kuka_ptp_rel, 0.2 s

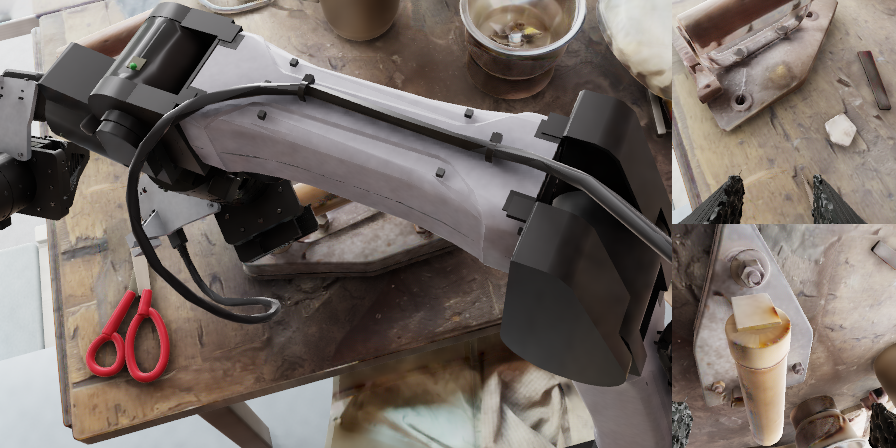R joints 50 114 109 -82 23 -49, 301 13 171, 32 -23 -92, 94 16 29, 84. L joints 6 92 56 -10 24 23, 424 211 126, 66 -36 -66, -47 -88 1, 36. Camera -21 -6 715, 44 -4 -90, -25 -97 -8

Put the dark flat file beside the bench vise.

R: PTP_REL {A1 0.08, A2 0.10, A3 0.42, A4 -0.41, A5 0.04, A6 0.22}
R: GRIP(85.4)
L: GRIP(35.7)
